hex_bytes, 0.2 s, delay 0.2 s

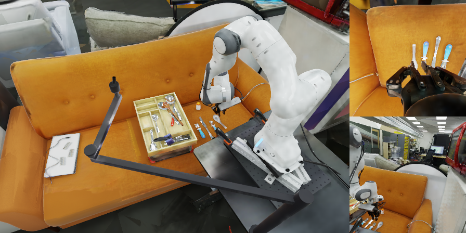R 313 1140 940, 17 99 -3, -91 14 -39, 30. Camera 1265, 0 78 63, 100 0 0

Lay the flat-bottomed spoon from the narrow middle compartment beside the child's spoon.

7468256F879C7A8821A81
